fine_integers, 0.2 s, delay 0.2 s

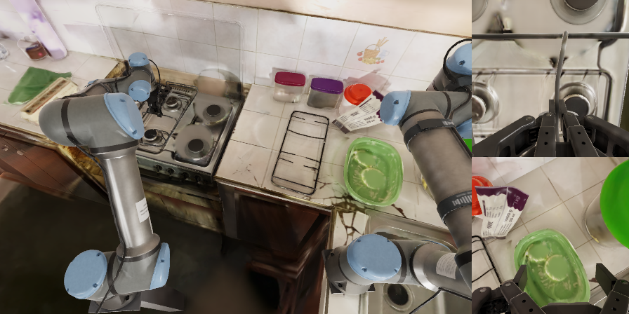R 379 -622 316, 23 -27 -94, -76 -65 0, 87. L 744 326 34, 0 -1 -100, -94 34 0, 7. Camera -139 -22 956, 55 -1 -83, -5 -100 -2
37918,-62223,31614,26840,-12265,4827,8712,74409,32587,3408,18048,-25649,53,733

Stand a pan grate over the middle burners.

37931,-62220,31615,26832,-12264,4832,8759,75147,37660,2467,18061,-25666,75,0
